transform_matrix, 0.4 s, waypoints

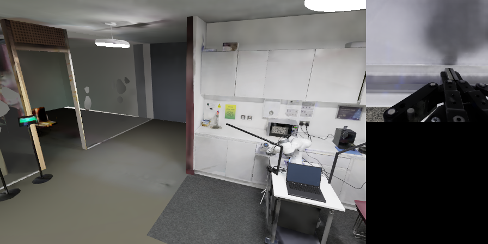R 312 380 -47, 91 0 -40, 0 100 0, 0. Camera -2589 581 1160, 88 36 -30, 37 -93 0
matrix: -0.405 0.003 0.914 0.312 -0.002 1.000 -0.005 0.380 -0.914 -0.004 -0.405 -0.047; gripper: 0.000

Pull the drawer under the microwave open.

matrix: -0.407 0.008 0.913 0.342 0.001 1.000 -0.008 0.380 -0.913 -0.003 -0.407 -0.048
